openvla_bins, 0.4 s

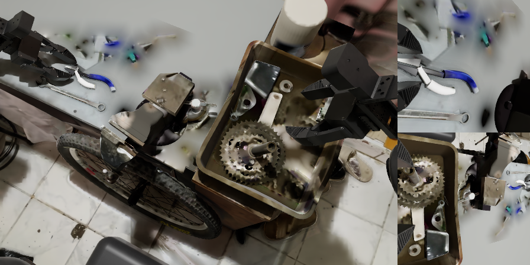R 189 -37 629, -49 0 87, 46 -85 26, 75. L -362 -179 917, 66 30 69, -11 95 -31, 39. Camera 1569, 1 -31 -95

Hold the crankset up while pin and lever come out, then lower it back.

128 146 133 145 111 158 205 128 128 128 128 128 128 110
